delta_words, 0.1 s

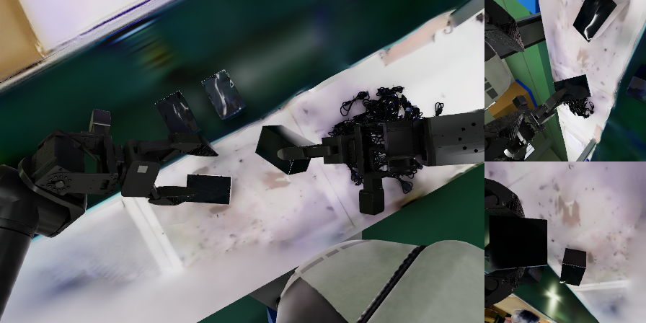R 112 747 48, -66 75 -1, -74 -66 -13, 68. L -58 598 -1, 82 57 -6, 43 -54 73, 92. Camera 890, 0 100 4, 100 0 0

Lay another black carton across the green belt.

R right 20 up 6 near 7 tipaway 2 ccw 5 tipleft 2 close 7 L right 0 tipaway 0
